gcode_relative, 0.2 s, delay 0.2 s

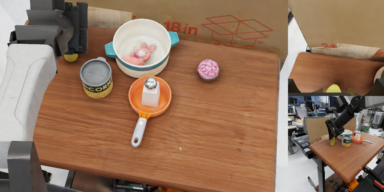R 608 151 55, 69 17 -71, 24 -97 -1, 50. Camera 158 -144 798, 44 12 -89, 27 -96 0

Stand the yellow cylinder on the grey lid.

G91 G1 X0.2 Y0.1 Z0.5 A0.0 B0.0 C0.0 S49.5
